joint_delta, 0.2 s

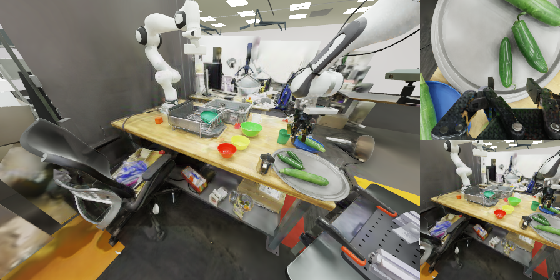R joints -5 31 -15 -117 11 130 -6, 482 -174 110, -29 12 -95, 39 92 0, 50. Camera 200 522 468, 75 -39 -54, -45 -89 2

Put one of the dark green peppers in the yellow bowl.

R494535514482517553495501
